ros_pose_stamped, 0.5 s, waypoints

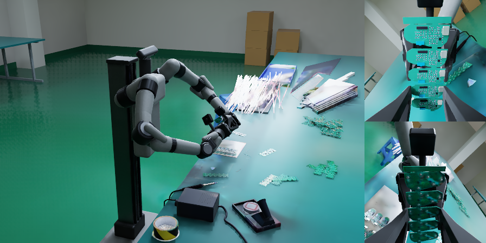R 429 29 165, 0 100 0, 76 0 64, 36. L 442 50 148, 4 -100 3, -76 -5 -64, 36. Base. Camera 800 -1645 819, -31 89 -34, 94 33 0
right_pose: {position: {x: 0.4291, y: 0.0295, z: 0.1649}, orientation: {x: -0.300, y: -0.641, z: -0.641, w: 0.296}}
right_gripper: {position: 0.0359}
left_pose: {position: {x: 0.4425, y: 0.0499, z: 0.1481}, orientation: {x: 0.307, y: -0.625, z: 0.656, w: 0.289}}
left_gripper: {position: 0.0358}
base: {forward: 0.0000, left: 0.0000, turn_left: 0.000}

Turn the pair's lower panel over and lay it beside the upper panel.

right_pose: {position: {x: 0.4294, y: 0.0292, z: 0.1651}, orientation: {x: -0.298, y: -0.643, z: -0.641, w: 0.294}}
right_gripper: {position: 0.0524}
left_pose: {position: {x: 0.4422, y: 0.0472, z: 0.1507}, orientation: {x: 0.306, y: -0.623, z: 0.658, w: 0.290}}
left_gripper: {position: 0.0000}
base: {forward: -0.0004, left: 0.0001, turn_left: 0.000}
